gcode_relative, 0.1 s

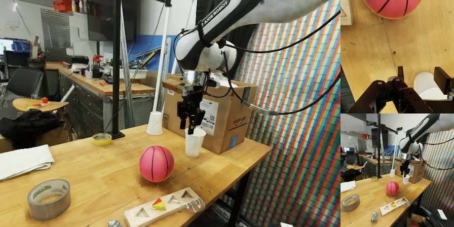R 532 -141 147, 0 7 -100, 97 -24 -2, 45. Camera 139 362 404, 66 -69 -30, -69 -71 10

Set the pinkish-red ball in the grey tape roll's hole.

G91 G1 X-3.1 Y10.2 Z-1.3 A1.9 B-0.4 C-0.2 S45.8
